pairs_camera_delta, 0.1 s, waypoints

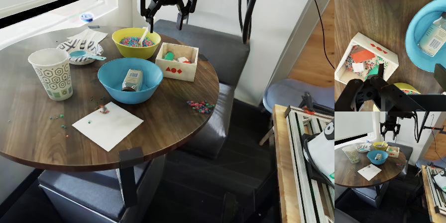R -6 -213 525, -11 65 75, -92 21 -32, 75. Camera 372, 9 -74 -67

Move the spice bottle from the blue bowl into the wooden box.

position x=-63 y=+46 z=+1 rotation rx=-5.9 ry=+10.8 rz=+10.3 grip=-4
